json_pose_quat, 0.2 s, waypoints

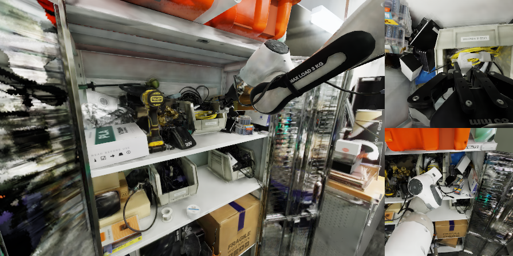R 739 -27 468, 81 -14 -57, 16 99 -1, 16. Camera 166 448 529, 86 -46 -22, -47 -88 1
{"arm": {"position": [0.739, -0.027, 0.468], "rotation": [0.461, 0.068, 0.884, -0.043], "gripper": 0.016}}

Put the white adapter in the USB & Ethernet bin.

{"arm": {"position": [0.790, -0.014, 0.468], "rotation": [0.465, 0.077, 0.881, -0.045], "gripper": 0.000}}
